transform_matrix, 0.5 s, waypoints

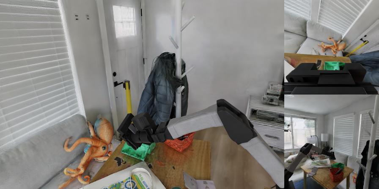R 634 32 109, 89 -19 -42, -1 -92 40, 30. Camera 215 578 623, 49 -79 -36, -86 -50 -6
matrix: 0.463 -0.008 0.886 0.634 0.354 -0.915 -0.193 0.032 0.813 0.403 -0.421 0.109; gripper: 0.030

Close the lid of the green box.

matrix: 0.507 0.016 0.862 0.630 0.369 -0.908 -0.200 0.029 0.779 0.419 -0.466 0.079
